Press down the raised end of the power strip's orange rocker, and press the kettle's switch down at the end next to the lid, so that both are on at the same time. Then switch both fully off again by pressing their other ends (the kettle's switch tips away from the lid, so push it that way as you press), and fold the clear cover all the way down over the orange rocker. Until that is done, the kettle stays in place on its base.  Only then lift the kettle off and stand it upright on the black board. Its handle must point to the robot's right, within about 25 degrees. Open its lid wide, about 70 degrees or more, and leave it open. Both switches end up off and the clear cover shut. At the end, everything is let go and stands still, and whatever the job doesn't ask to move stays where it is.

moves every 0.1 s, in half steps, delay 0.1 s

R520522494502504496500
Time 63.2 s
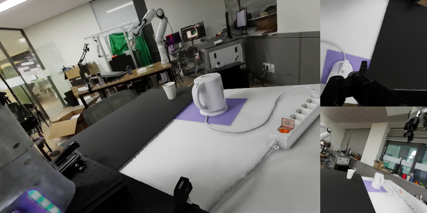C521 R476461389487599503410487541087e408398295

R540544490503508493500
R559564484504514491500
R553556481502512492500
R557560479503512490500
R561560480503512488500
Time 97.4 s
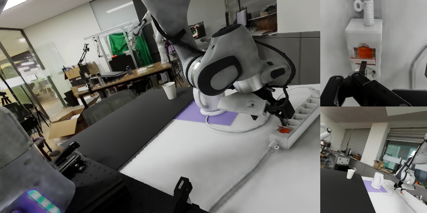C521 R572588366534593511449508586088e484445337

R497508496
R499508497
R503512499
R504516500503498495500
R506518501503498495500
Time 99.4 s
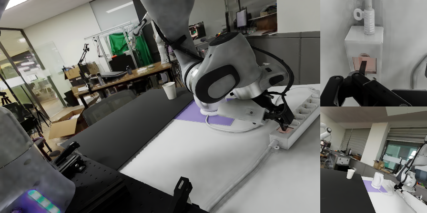C521 R571591365536592512449508586088e485447335

R496506500
R496506500
R496506500
R496506500
R496506500
R492458498
R490410497
R477368511501498503500
R457334524501496503500
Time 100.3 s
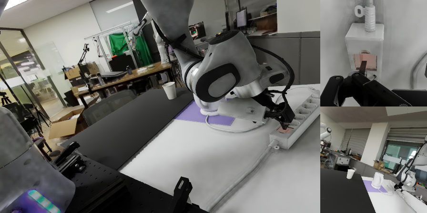C521 R573587366537592513449508586088e483443335

R453358520500496504500
R425370541499492506500
R407382555501492507500
R392384572501490507500
R385378582503490508500
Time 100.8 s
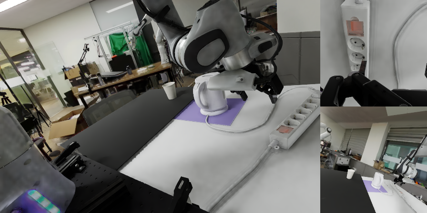C521 R566567376535592517443507582088e474429335

R409400556501496507500
R408400553501496507500
R409398552501496507500
R407410555502496505500
R407420560502496505500
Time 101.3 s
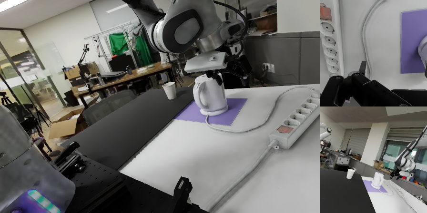C521 R553552392531592521436504577088e462418338

R409432556502496505500
R426450533
R431466533
R430478535500502504500
R426486544
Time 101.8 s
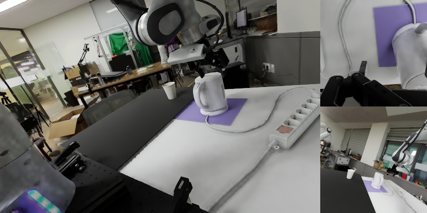C521 R541547403529593524432502574088e454414340

R434484539501502503500
R441486534
R452488526502502501500
R459488520
R465490517
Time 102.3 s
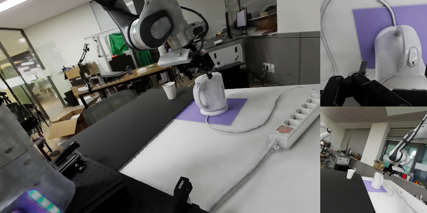C521 R532548413527593525430501572088e451414344

R469490514
R474490512
R479490507
R481490507501504498500
R484490506
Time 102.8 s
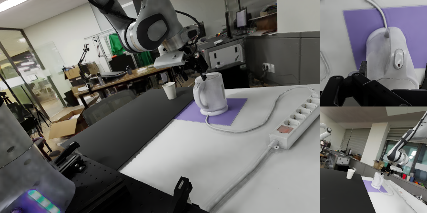C521 R528549416526593525430500571088e450414345

R484488506
R487488505503506499500
R490486502504506497500
R494484499504506497500
R495484497504506497500
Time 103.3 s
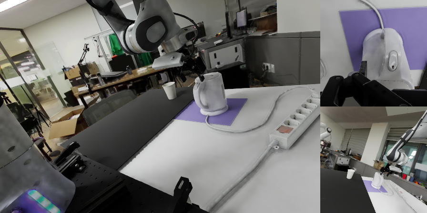C521 R526550417525593525429500571088e449414346

R495484497503506499500
R495484497503506499500
R493484497501506498500
R493486497
R492488494
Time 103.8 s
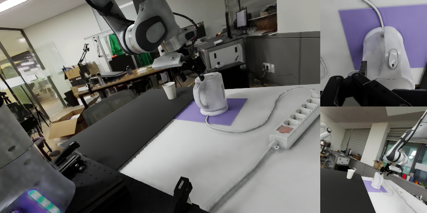C521 R526549418527593525431500572088e449414346

R494490495
R499492493
R501496494
hold
hold
